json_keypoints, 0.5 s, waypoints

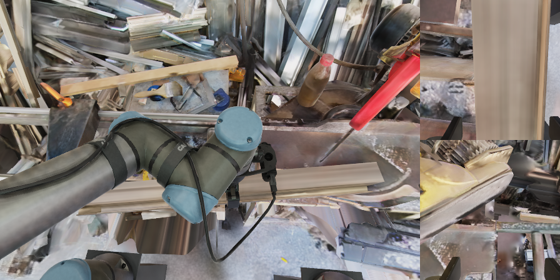R 382 -682 414, 47 1 -88, 3 -100 0, 87. L 268 -18 125, 0 0 -100, -99 -14 0, 87. Camera 73 -5 752, 46 7 -88, 7 -100 -4
{"right": {"points": [325.7, -683.4, 519.4, 380.8, -628.1, 413.5, 383.8, -735.6, 413.6]}, "left": {"points": [268.1, -18.1, 244.8, 214.8, -25.3, 124.9, 321.2, -10.2, 124.8]}}

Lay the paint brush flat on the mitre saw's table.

{"left": {"points": [268.3, -18.1, 285.7, 215.1, -25.6, 165.7, 321.5, -10.2, 165.7]}}
